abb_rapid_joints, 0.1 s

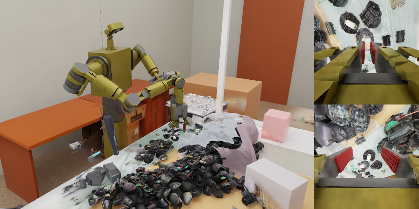R joints -35 100 -147 62 47 -95 -68, 518 -101 93, -4 16 -99, -81 -58 -6, 66. L joints -135 -113 148 -66 -30 102 59, 464 27 75, 2 -9 -100, -82 57 -7, 11. Camera 941 -1679 874, -32 88 -34, 94 34 0
T_ROB_R: MoveAbsJ [-35.1,100.1,-147.1,62.2,47.3,-95.1,-68.4], vmax, fine, tool0;
T_ROB_R: g_MoveTo 65.8;
T_ROB_L: MoveAbsJ [-134.9,-112.6,148.5,-66.5,-29.7,101.5,58.6], vmax, fine, tool0;
T_ROB_L: g_MoveTo 11.0;

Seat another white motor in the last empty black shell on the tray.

T_ROB_R: MoveAbsJ [-35.1,100.3,-147.2,61.9,47.3,-95.1,-68.2], vmax, fine, tool0;
T_ROB_R: g_MoveTo 67.2;
T_ROB_L: MoveAbsJ [-131.2,-113.3,148.8,-72.6,-27.3,104.4,34.0], vmax, fine, tool0;
T_ROB_L: g_MoveTo 7.2;
